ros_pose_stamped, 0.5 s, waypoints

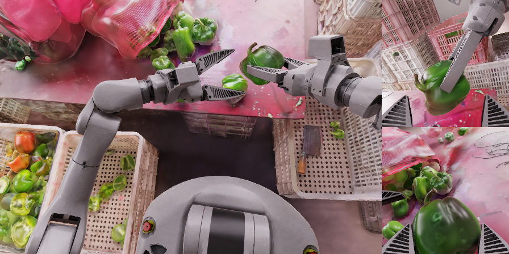R 643 -60 189, 57 57 -59, 50 -81 -30, 98. L 604 23 203, 46 -82 -34, -87 -35 -34, 108. Camera 269 19 772, 28 17 -94, 15 -98 -13
right_pose: {position: {x: 0.6427, y: -0.0602, z: 0.1892}, orientation: {x: -0.875, y: -0.177, z: -0.375, w: 0.249}}
right_gripper: {position: 0.0982}
left_pose: {position: {x: 0.6041, y: 0.0227, z: 0.2031}, orientation: {x: 0.618, y: -0.537, z: 0.540, w: 0.195}}
left_gripper: {position: 0.1079}

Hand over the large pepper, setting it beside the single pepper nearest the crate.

right_pose: {position: {x: 0.6756, y: -0.1069, z: 0.0875}, orientation: {x: -0.938, y: -0.047, z: -0.272, w: 0.211}}
right_gripper: {position: 0.0921}
left_pose: {position: {x: 0.6038, y: 0.0226, z: 0.2031}, orientation: {x: 0.618, y: -0.537, z: 0.540, w: 0.195}}
left_gripper: {position: 0.1101}
